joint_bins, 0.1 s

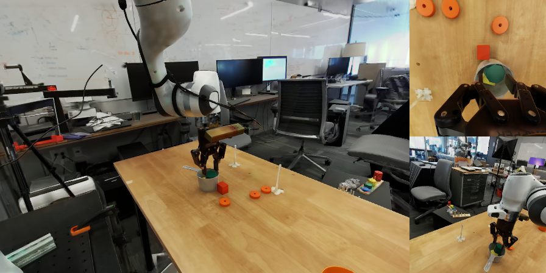R joints 2 41 17 -113 -23 150 -56, 563 213 79, 0 0 -100, -100 -3 0, 50. Camera 207 -354 425, 49 82 -31, 85 -53 -5

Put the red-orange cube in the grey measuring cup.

128 127 128 127 128 128 128 157
